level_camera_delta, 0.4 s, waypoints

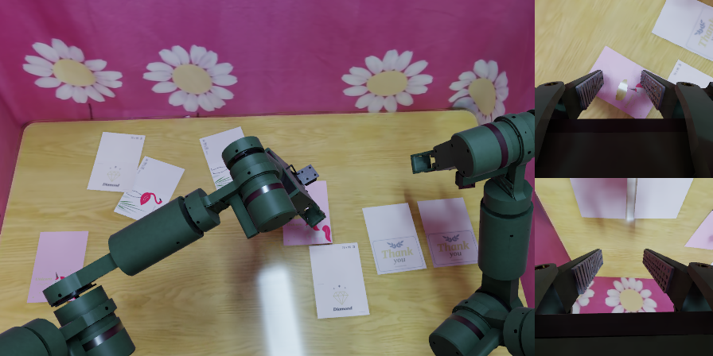R 310 816 450, -5 93 37, -99 0 -13, 61. L 80 891 409, 33 92 22, 53 1 -85, 59. Camera 929, 0 89 46, 100 0 0

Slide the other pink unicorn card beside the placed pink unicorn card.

R500500500500500500499 L501504499500500500501
